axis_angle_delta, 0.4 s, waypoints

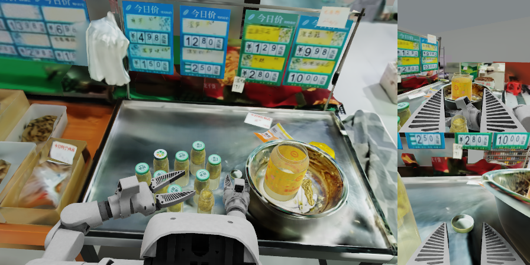R 698 -147 19, 94 -8 -34, -9 -100 0, 69. L 458 52 275, 46 -89 0, -89 -46 0, 75. Camera -142 1 1055, 73 2 -68, 6 -100 3

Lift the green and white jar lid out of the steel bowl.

right position: 3.0 -0.1 -0.4; rotation: 0.01 0.01 -1.00 0.5; gripper: 7.0
left position: 0.0 0.0 0.0; gripper: 7.4
